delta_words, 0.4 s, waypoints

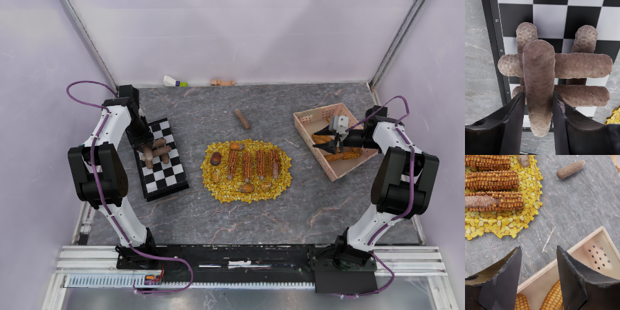R 250 810 513, -91 30 29, 20 -30 93, 37. L -342 856 522, -9 97 21, 92 0 38, 25. Camera 959, -3 87 49, 100 4 0

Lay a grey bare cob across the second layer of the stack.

R right 0 tipaway 0 open 1 L left 1 away 1 open 12
